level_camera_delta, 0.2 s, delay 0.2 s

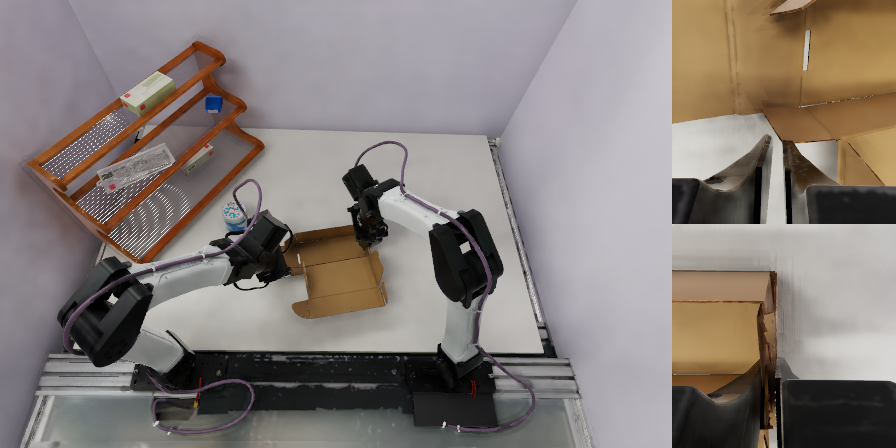R 120 933 509, -4 97 24, 98 -1 20, 7. L -83 923 422, 26 84 47, 89 -40 21, 9. Camera 969, 4 85 52, 100 -5 0

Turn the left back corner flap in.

R500500500500500500493 L509497520500501499499
